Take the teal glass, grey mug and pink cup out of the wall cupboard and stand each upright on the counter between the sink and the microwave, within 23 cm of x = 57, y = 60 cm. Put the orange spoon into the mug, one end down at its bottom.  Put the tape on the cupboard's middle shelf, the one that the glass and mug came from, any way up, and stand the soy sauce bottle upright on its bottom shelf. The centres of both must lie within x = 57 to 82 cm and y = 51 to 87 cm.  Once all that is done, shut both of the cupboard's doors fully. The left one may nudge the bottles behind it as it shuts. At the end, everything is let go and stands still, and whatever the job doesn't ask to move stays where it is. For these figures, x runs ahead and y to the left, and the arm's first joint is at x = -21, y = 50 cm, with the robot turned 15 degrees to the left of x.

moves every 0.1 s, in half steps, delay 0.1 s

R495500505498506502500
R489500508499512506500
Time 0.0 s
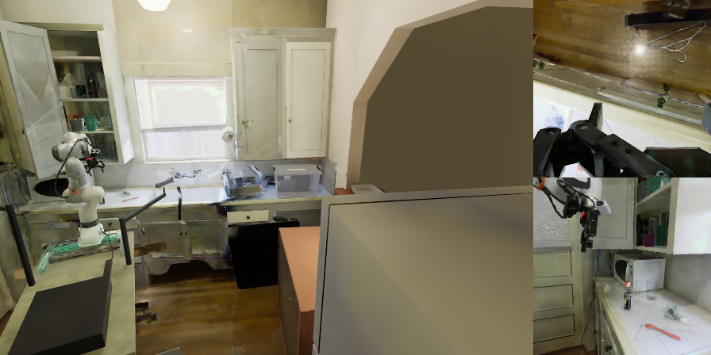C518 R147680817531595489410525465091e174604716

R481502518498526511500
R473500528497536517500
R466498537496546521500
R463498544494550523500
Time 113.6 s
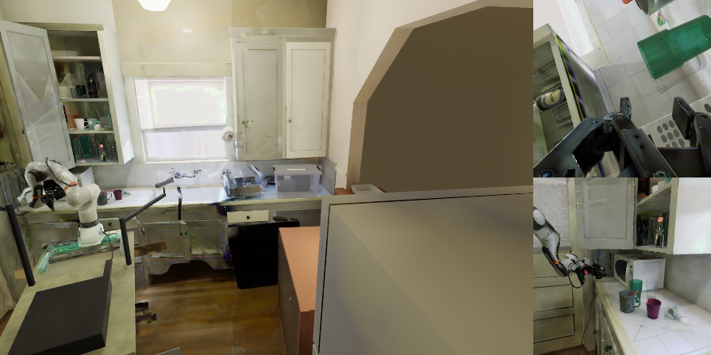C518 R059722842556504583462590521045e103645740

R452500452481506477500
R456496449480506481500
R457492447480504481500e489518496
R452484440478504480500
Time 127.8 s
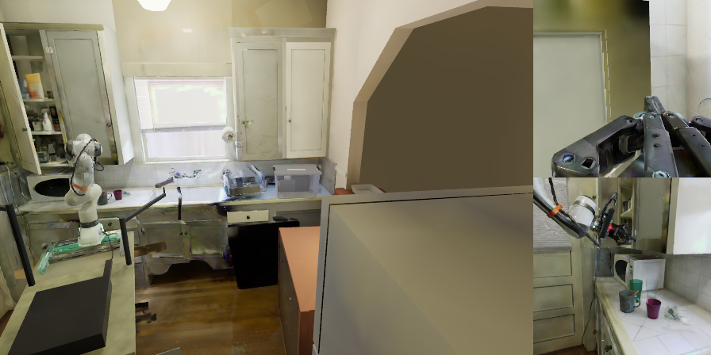C518 R114666879507537593498593463000e181605737

R428506485495496497500
R422504486495496497500
R419502489497496496500
R410502485497496496500
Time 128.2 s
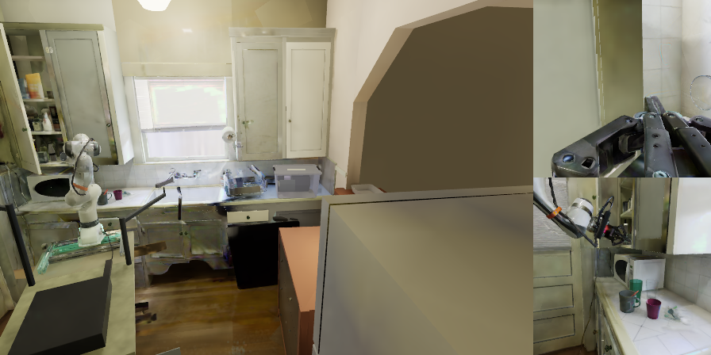C518 R103667875504539592499592461000e178604738

R423502490
R420504487497498496500
R417504483497496496500
R410504476
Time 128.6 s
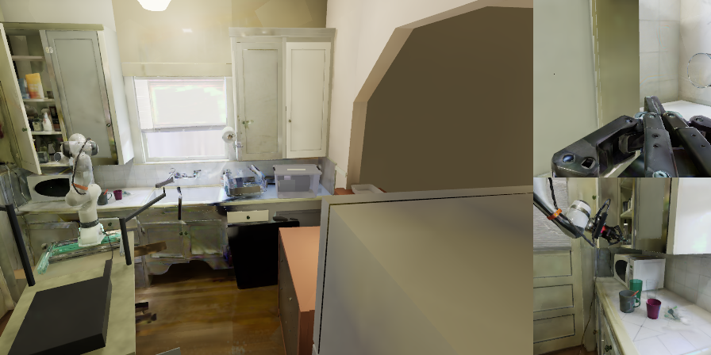C518 R091667871501539592500592461000e173604738

R425504482
R423506478499498496500
R420508474499496496500
R414508467
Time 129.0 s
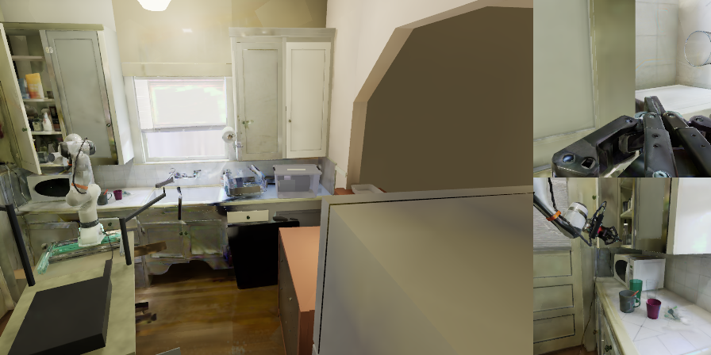C518 R080667866498539592502592461000e169604738

R428508473498498498500
R427508469
R424510466498498498500
R418510456498498498500
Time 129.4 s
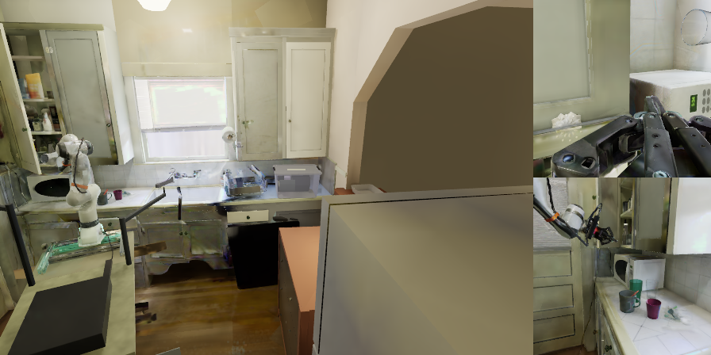C518 R069668859495539592503592461000e164605738

R430510464
R431512460500498500500
R431512456
R425514449500498500500
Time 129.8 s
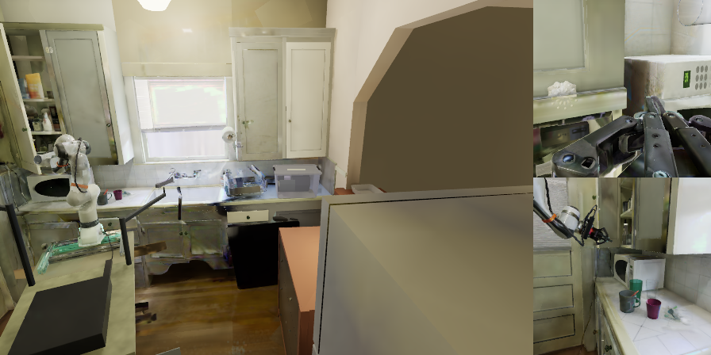C518 R059668851493539592505592462000e161605737

R435514457
R434516453
R435518449499502504500
R430518442
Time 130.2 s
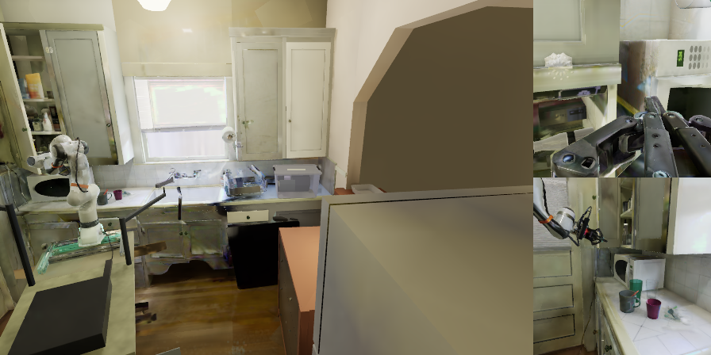C518 R051668843491538592506592462000e158605736

R440518452
R439518448499502504500
R439520444
R435520437500500502500
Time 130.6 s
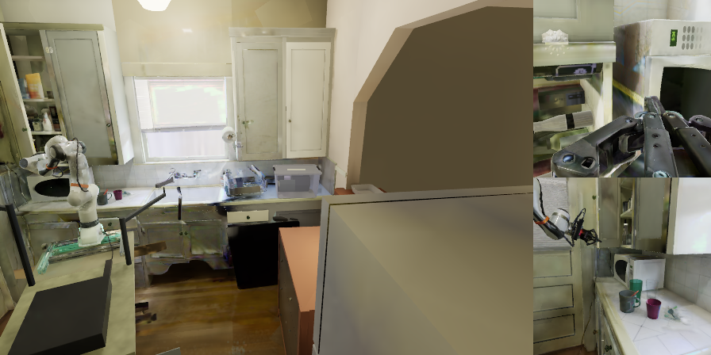C518 R044669835489537592506593463000e156606734

R443520448
R441520446
R440522442499502504500
R433522435
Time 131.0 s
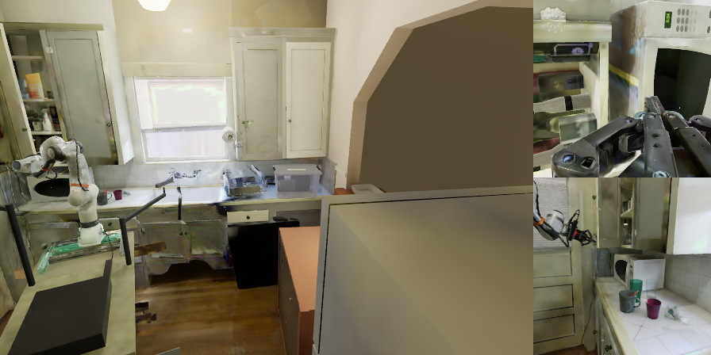C518 R036669824487536592507593465000e152606732

R443522446
R434524451498502502500
R425524457
R415524457498502502500
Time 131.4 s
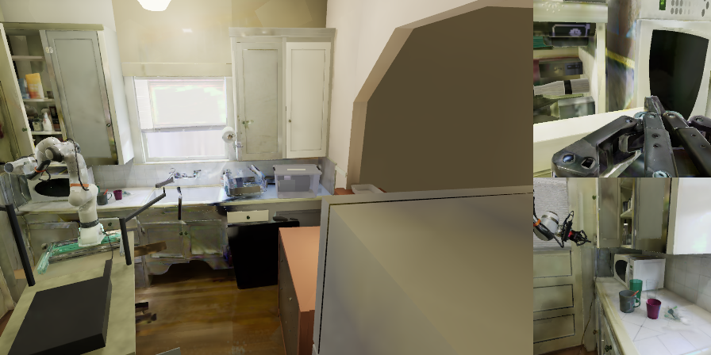C518 R028670815485535592506594466000e147608730

R403524480
R395526506e398546511
R399526525e399550517
R401528547
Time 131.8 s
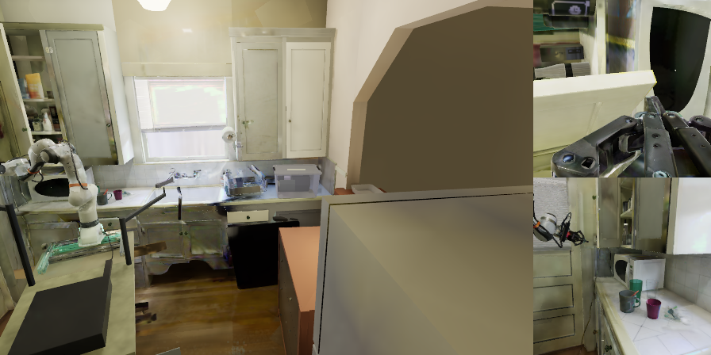C518 R018669811484533593505594467000e140610730

R402530561496504499500
R419530554495504497500
R438532550493500497500
R458532547493498497500
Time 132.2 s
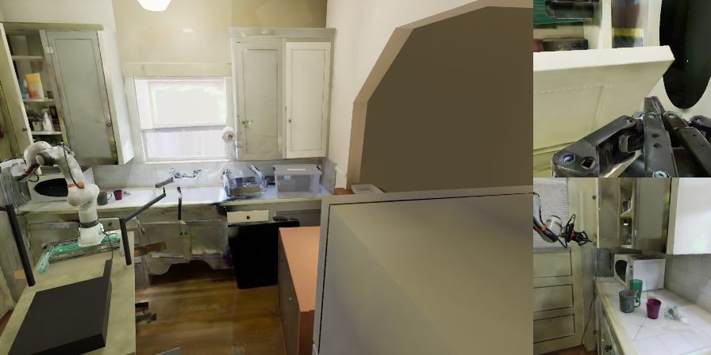C518 R008669817486532594504595469000e130616732

R478530547491498498500
R493528548491498498500
R504528554491496498500
R511528557491494498500
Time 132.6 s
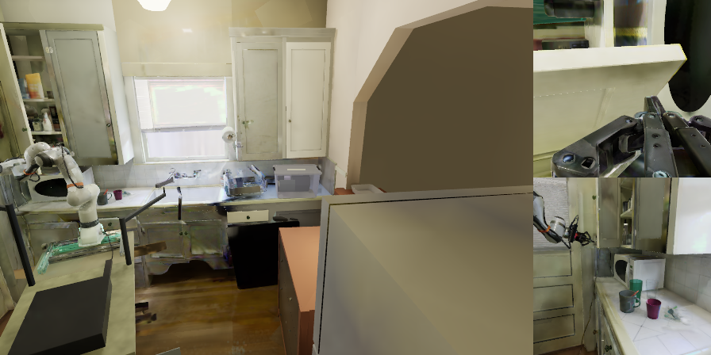C518 R007670823486532594503595468000e128617734

R524528571493492497500
R534526581493490497500
R537526575495490495500
R544524579493490495500
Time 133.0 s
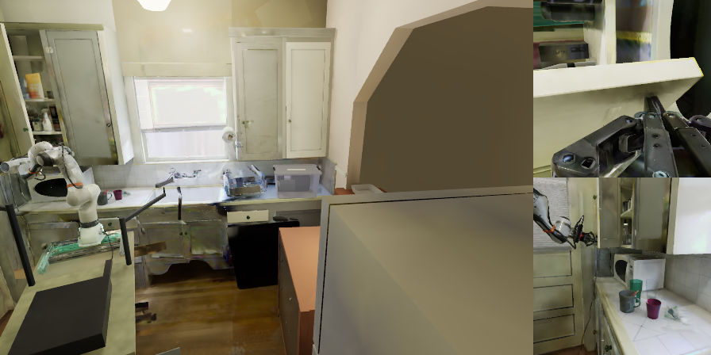C518 R011670834484532593504595468000e129617737

R544522583493488497500
R539522576493488497500
R538522580495488497500
R536522585495490497500
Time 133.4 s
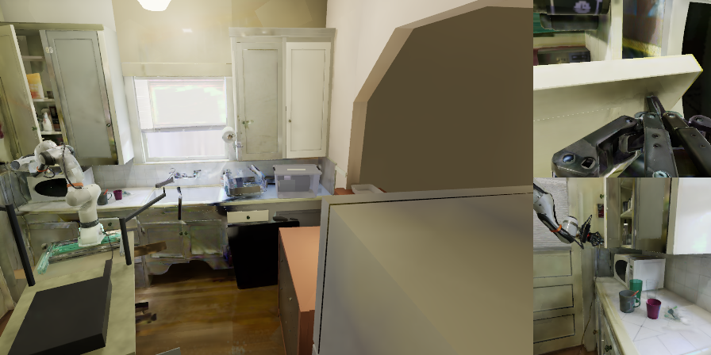C518 R017670847481533593505594468000e132616740

R529522580495490497500
R526522585495490497500
R519522590495488497500
R512522587495488497500
